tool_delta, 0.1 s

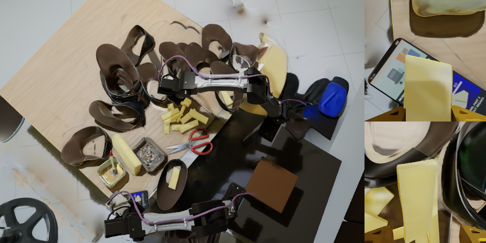R -21 1152 441, -16 94 30, 56 -16 81, 45. L -226 1154 -43, -35 87 35, 71 1 70, 26. Camera 1251, 0 97 26, 100 0 0

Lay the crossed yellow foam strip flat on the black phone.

R499499508500500500501 L495501506500499500494
